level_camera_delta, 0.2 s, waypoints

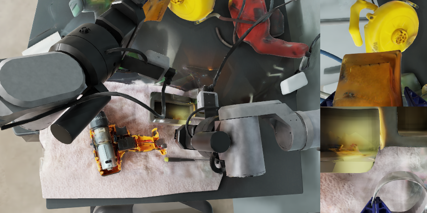R 230 833 70, -5 99 14, 100 6 -5, 3. L 79 597 296, 56 48 68, -25 88 -41, 72. Camera 874, 18 97 18, 98 -18 0

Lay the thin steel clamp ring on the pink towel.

R499512501500500500497 L500500500500500500459
